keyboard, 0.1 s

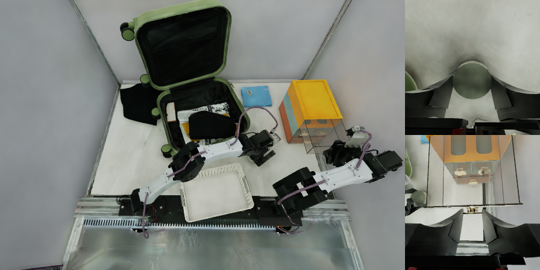R 502 763 345, -1 54 84, 100 2 0, 39. L 243 936 412, 49 82 29, 52 -1 -86, 76. Camera 956, -3 87 49, 100 3 0

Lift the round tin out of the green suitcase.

R> x39 L> x41
